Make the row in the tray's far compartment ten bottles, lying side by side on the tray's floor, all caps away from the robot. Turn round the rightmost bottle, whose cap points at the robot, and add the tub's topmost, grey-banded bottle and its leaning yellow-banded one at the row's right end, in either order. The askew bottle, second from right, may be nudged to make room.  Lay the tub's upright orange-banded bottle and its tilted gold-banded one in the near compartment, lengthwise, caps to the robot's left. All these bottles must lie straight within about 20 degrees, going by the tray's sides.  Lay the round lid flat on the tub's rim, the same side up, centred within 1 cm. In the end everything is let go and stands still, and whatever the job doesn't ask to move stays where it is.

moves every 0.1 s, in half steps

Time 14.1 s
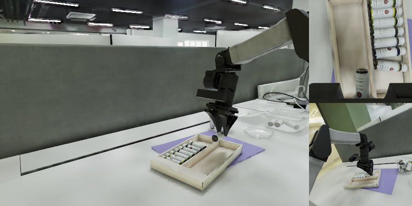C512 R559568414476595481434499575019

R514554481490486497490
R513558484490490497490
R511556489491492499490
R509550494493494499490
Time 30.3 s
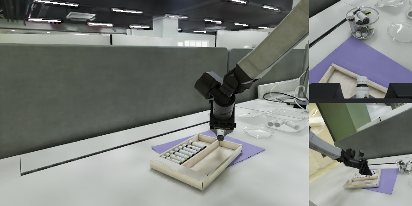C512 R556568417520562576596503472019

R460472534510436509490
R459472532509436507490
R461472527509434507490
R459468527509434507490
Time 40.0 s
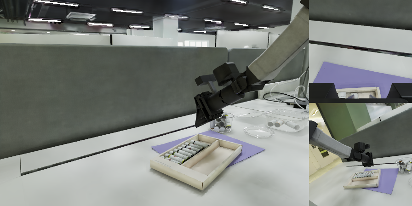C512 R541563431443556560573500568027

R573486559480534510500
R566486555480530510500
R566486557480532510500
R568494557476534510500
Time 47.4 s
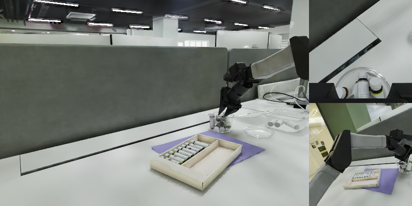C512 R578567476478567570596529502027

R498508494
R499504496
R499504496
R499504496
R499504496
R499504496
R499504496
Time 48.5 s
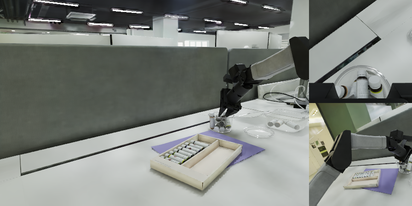C512 R578568475478568570596528502027

hold
R498496501
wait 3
R500498500500500500493
R500498500500500500493
R500496500500500500487
R500496500500502500488
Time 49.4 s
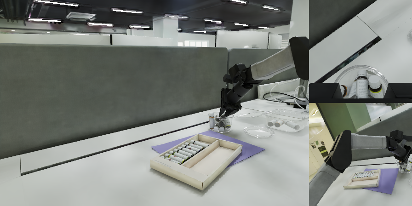C512 R577568475478568570596529503020

R500496500500502500488
R501498502500502500489
R501498502500502500493
R501498502500502500493
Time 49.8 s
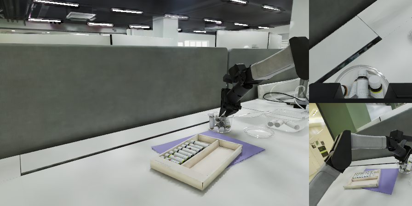C512 R577568475477568570596529503019

R501478504504502500493
R500456506507502501490
R499424509512502504490
R499390513519502503490
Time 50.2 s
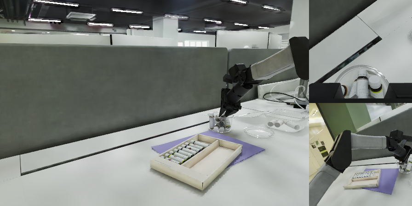C512 R577568475477568570596529503019

R495350509526500505490
R495352509524500505490
R493320505530498505490
R494348507526498505490
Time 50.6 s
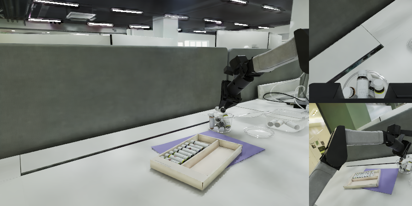C512 R577556476476564573595529505019

R482356473520488503490
R472362440515478500490
R463374418512472497490
R454374417516468498490
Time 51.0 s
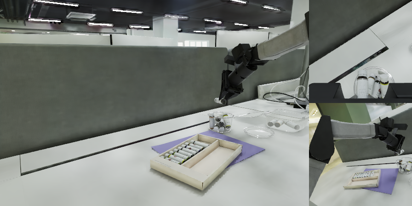C512 R573545467471563572595529513019

R454380424518468497490
R458402422516468498490
R461420421516468498490
R463434418514468497490
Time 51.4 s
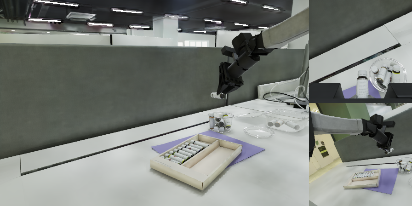C512 R567539454462563568593527527019

R462448423516468498490
R458452428522468500490
R461460430522468502490
R461470440524470501490
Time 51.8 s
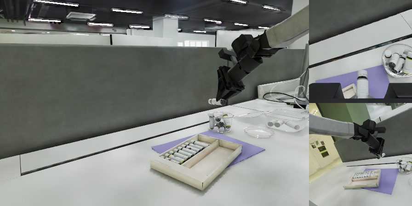C512 R561543439455566560589525539019

R462476449525470503490
R462480455527472504490
R465492460526472505490
R468496468526474505490
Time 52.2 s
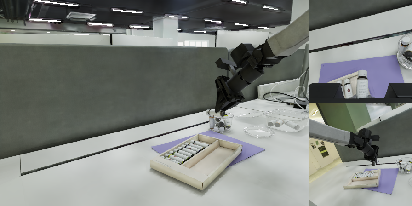C512 R557551428449567553583523550019

R469496478526476507490
R472502485526476507490
R476504495527476508490
R477504503527478508490
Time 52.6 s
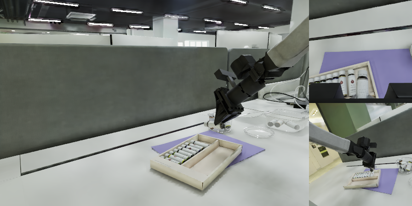C512 R555560422444566550578522559019

R480492510525482507490
R481500512522484506490
R483508511517486504490
R488522507512486504490
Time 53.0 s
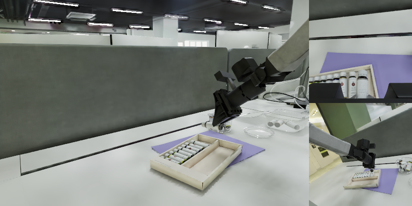C512 R553561423440562550574519565019

R490528502509488501490
R492522501507490501490
R493510505510492503490
R492504507510492504490
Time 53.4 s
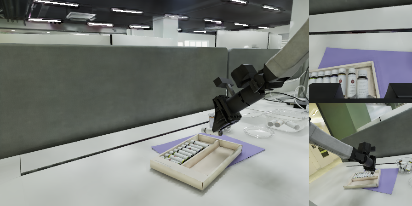C512 R553566422439563548572518567019

R492506507510492504490
R494510507508492503490
R495514504507492501490
R497510503507494501490
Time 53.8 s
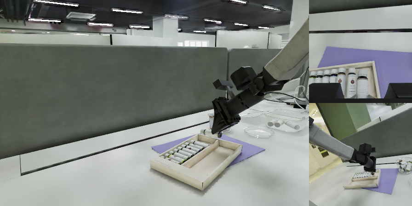C512 R552568422438563547571518568019

R498502505508494503490
R496498506508496503490
R497496508508496503490
R497496508508496503490
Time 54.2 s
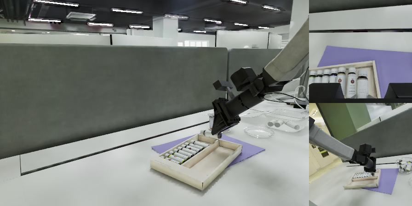C512 R552568422438562547570518569019

R498498505508496503490
R500498504505498502490
hold
R500498504
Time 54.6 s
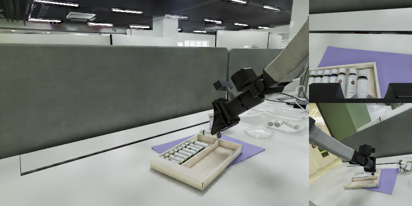C512 R552568422436560548569517570019

hold
hold
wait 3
R498500505497500503490
R497502510493500505490
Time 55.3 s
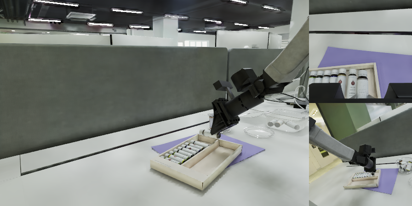C512 R551569422436560547568517571019

R493504516490502508490
R490498523489502511490
R489490526488504513490
R488488524488504513490
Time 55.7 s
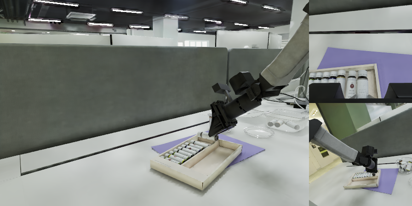C512 R550571425433559545567522571019

R489492520486504512490
R487496516484504513490
R492508512483504511490
R497516508484504509490
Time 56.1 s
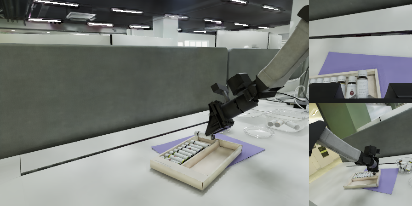C512 R548572427430558543566528570019

R497524503487504505490
R496526501491502504490
R495512504495502504490
R488500503497502503490
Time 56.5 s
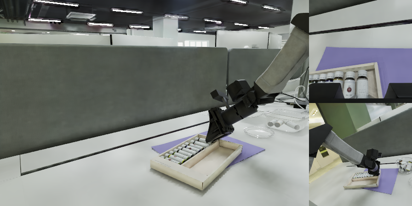C512 R548577425430560540566532568019

R485494500496504501490
R487492499
R486494497496504501490
R483494494496504500490
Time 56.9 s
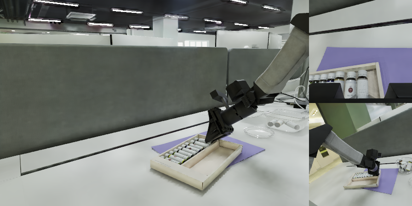C512 R547577425430560539566533568019

R484496492495504498490
R483498490493504499490
R485498491492506497490
R490498491492506497490
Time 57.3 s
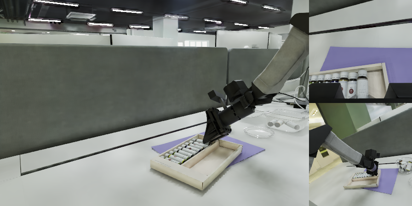C512 R545577423429560538565534568019

R493500494493508494490
R496498495494506496490
R496498495494506496490
R496498495492506497490
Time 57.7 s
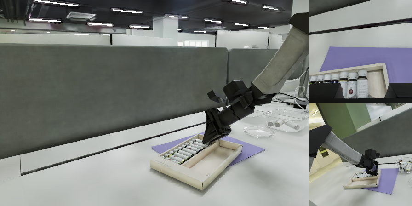C512 R545578423430560538566533568019

R496498495492506497490
R496498495492506497490
R496496495494504496490
R498498494495502498490
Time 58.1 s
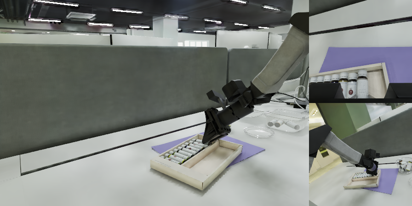C512 R544578423431561538567534566019

R499498496
R500498496
R500498496
R500498496
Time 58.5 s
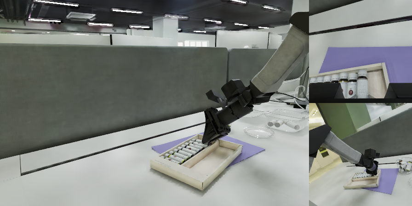C512 R544577423432562538568534565019

R500498496
R500498496
R500498496
R500498496
R500498496
R500498496
R500498496
hold
R500500496
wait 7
R499500498500500500514
R499500498500500500510
R499500498500500500508
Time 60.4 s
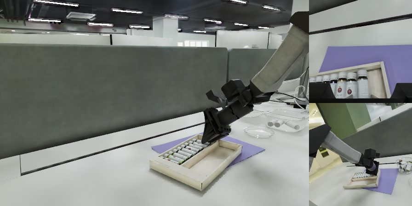C512 R544578422432563538568535565029

hold
hold
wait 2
R497478510508500503500
R495456515512500504500
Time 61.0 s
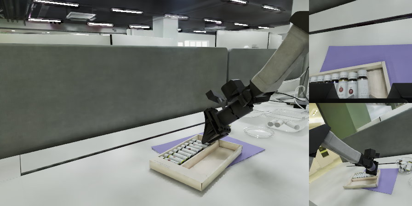C512 R544577422432563537568535565027

R498420527518504508507
R498388542523508510506
R515394565519524505500
R536414583511540500500
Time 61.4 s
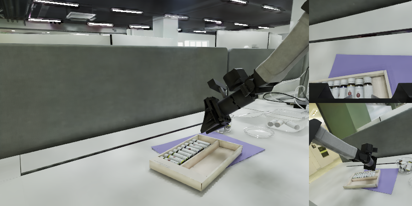C512 R543566424431559542568534565034

R556442600501552493500
R570454610498562490500
R581458616497566488500
R587466614495568487500
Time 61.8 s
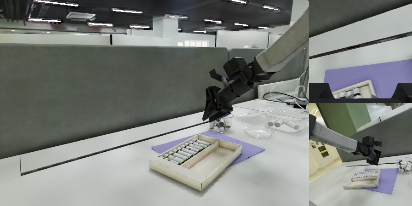C512 R549558435443562554581534547034

R589476608492568486500
R592490605490568485500
R577516579488554486500
R581528573485554484500
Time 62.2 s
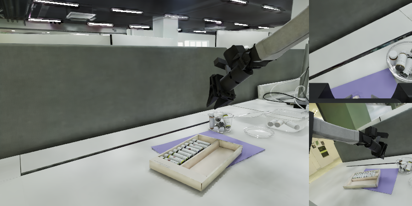C512 R556550447459565565591532525034

R582530570483556485500
R571524564488546487500
R572516566490546487500
R572516561490546487500
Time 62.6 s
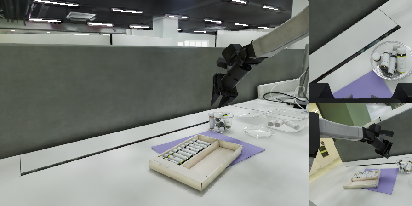C512 R562549453473570566595530507034

R567516565493544488500
R561524551493536488500
R558538541493534488500
R553546539493532488500
